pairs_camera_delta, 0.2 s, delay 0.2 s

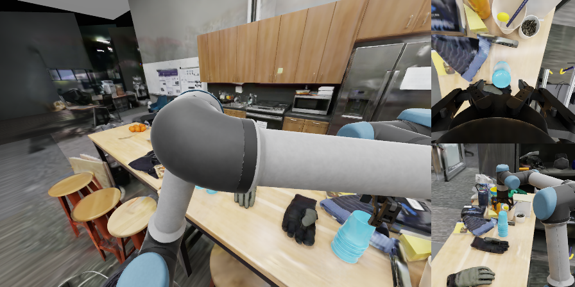R 461 205 430, 5 89 44, -51 40 -76, 85. Camera 607, -5 -90 -44

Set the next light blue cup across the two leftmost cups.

position x=-1 y=+30 z=+16 rotation rx=-0.1 ry=+0.0 rz=+0.1 grip=+1
